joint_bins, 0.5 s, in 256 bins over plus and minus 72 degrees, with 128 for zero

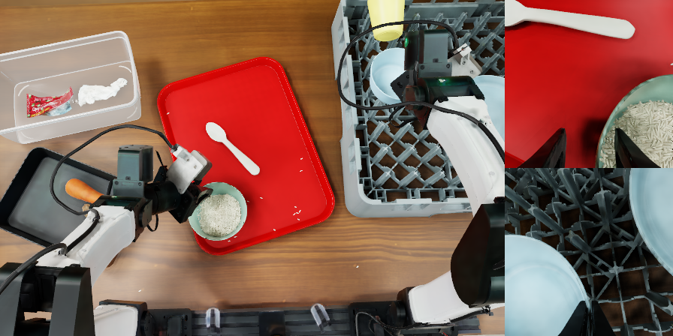R joints 0 99 73 -35 23 52, 418 -311 144, 44 -37 -82, -80 -57 -18, 5. L joints -4 84 28 -6 33 30, 272 130 43, 34 -59 -74, -73 -66 19, 33. Camera 40 23 891, 30 0 -95, -3 -100 -1

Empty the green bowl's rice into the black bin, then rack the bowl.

128 128 128 127 128 128 111 128 128 128 128 128 128 0
